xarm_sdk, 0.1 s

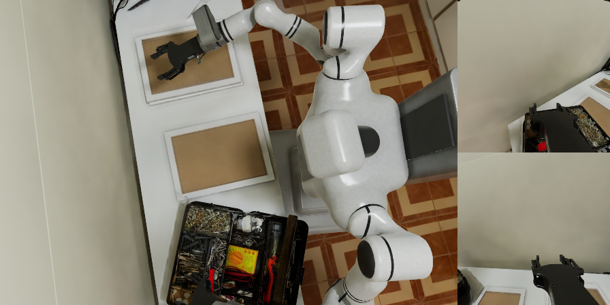R 423 -313 277, 91 22 -35, 20 -98 -8, 62. L 409 291 291, 71 -29 -64, -40 -92 -3, 62. Camera 277 112 1301, -2 -15 -99, -99 12 0
right.set_servo_cartesian([423.4, -313.1, 276.7, -167.9, -68.9, 0.4])
right.set_gripper_position(850)
left.set_servo_cartesian([408.5, 291.1, 291.2, -177.2, -50.4, -25.7])
left.set_gripper_position(850)

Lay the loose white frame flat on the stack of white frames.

right.set_servo_cartesian([412.4, -314.7, 256.6, -168.8, -63.5, -1.9])
left.set_servo_cartesian([390.0, 267.0, 284.2, -173.0, -45.2, -36.8])
